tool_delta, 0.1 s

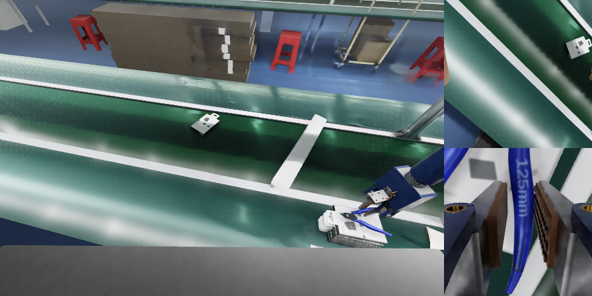R 448 550 208, 0 100 0, -15 0 99, 16. L -481 7 262, 0 83 56, 83 -31 46, 75. Base. Camera 684, 0 77 64, 100 0 0

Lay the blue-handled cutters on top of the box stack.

R501501501500500500485 L500500500500500500500
